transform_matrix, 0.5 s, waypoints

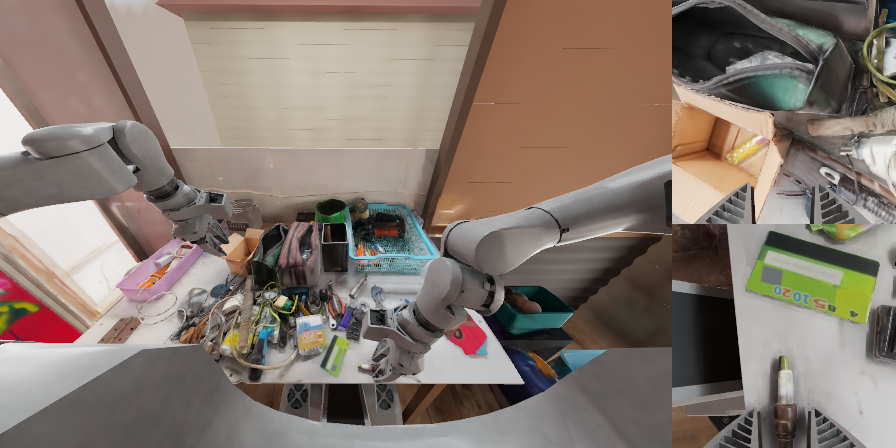R -31 -81 20, 2 24 -97, 99 -12 -1, 30. L 211 370 204, 35 -1 -94, -92 -18 -35, 36. Base. Camera -230 26 579, 84 0 -55, 0 -100 1
right matrix: 0.119 0.993 0.024 -0.031 0.962 -0.121 0.245 -0.081 0.246 -0.006 -0.969 0.020; gripper: 0.030
left matrix: 0.162 -0.921 0.354 0.211 -0.984 -0.176 -0.007 0.370 0.069 -0.348 -0.935 0.204; gripper: 0.036
base: 0.000 0.000 0.000

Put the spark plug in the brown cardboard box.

right matrix: 0.114 0.993 0.021 -0.029 0.960 -0.116 0.253 -0.080 0.254 -0.009 -0.967 0.029; gripper: 0.000
left matrix: 0.155 -0.932 0.328 0.204 -0.984 -0.176 -0.035 0.359 0.090 -0.317 -0.944 0.196
